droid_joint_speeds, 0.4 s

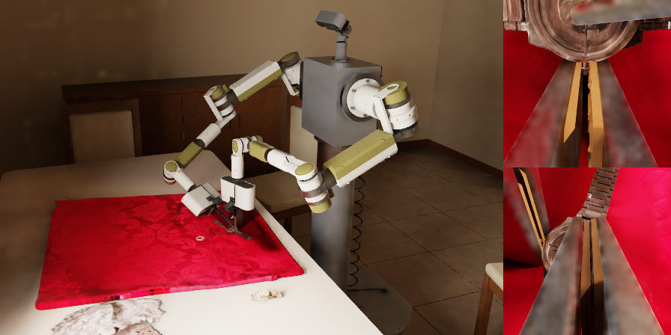R joints -29 91 -27 133 81 -115, 438 31 27, -51 67 -54, 79 61 1, 0. L joints 25 88 -84 -65 87 -106, 397 28 13, 0 1 -100, 39 -92 0, 2. Camera 943 1678 867, -32 -88 -34, -94 34 0

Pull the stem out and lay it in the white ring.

[0.00, 0.00, 0.00, 0.00, 0.00, 0.00, 1.00, 0.02, 0.01, -0.03, 0.02, 0.01, -0.04, 1.00]
